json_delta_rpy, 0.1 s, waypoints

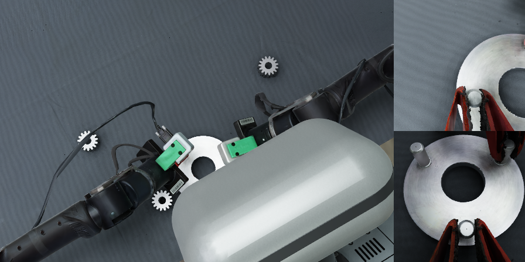R 224 -51 25, 12 66 -74, 99 -17 1, 14. L 281 33 27, 16 -66 -73, -97 -22 -1, 14. Camera 169 62 1031, 13 -8 -99, -51 -86 0

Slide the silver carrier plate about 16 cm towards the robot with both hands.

{"right": {"position": {"x": -6.2, "y": 1.4, "z": 0.0}, "rotation": {"roll": 0.4, "pitch": 0.7, "yaw": 0.0}, "grip": 0.00}, "left": {"position": {"x": -7.2, "y": -0.3, "z": -2.0}, "rotation": {"roll": -0.2, "pitch": 0.4, "yaw": -0.1}, "grip": 0.00}}
